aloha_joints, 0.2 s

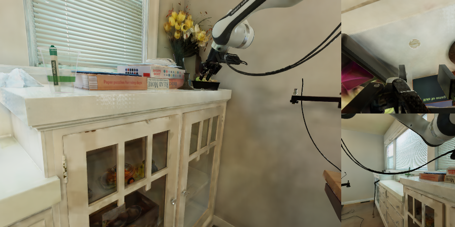R joints -26 28 -11 -92 9 152 -5, 664 -472 66, 43 -30 -85, 57 82 0, 42. Camera 396 509 63, 42 -89 -20, -90 -44 6
[-0.456, 0.490, -0.190, -1.599, 0.165, 2.658, -0.094, 0.48]

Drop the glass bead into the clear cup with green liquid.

[-0.464, 0.495, -0.183, -1.607, 0.176, 2.693, -0.106, 0.48]
